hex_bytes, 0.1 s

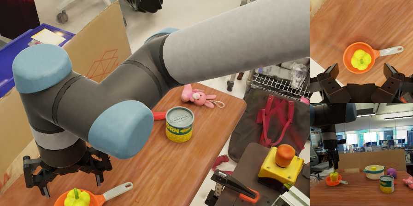R -150 627 400, 0 100 0, 97 0 26, 85. Camera 730, 0 72 70, 100 0 0

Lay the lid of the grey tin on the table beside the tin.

9829DF839800800800001
